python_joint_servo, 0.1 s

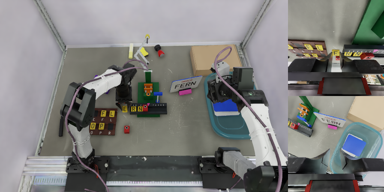R joints -1 59 57 -45 -18 -19, 272 -265 200, 64 31 -71, 44 -90 0, 39. L joints -28 110 80 -60 -1 -30, 280 143 52, 0 2 -100, 3 -100 -2, 25. Camera -167 8 959, 49 4 -87, 1 -100 -4
right.servo_j([-0.010, 1.023, 0.986, -0.784, -0.318, -0.334])
right.gripper.move(0.039)
left.servo_j([-0.488, 1.928, 1.399, -1.046, -0.023, -0.517])
left.gripper.move(0.025)

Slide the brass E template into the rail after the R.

right.gripper.move(0.040)
left.servo_j([-0.488, 1.928, 1.400, -1.045, -0.023, -0.519])
left.gripper.move(0.015)
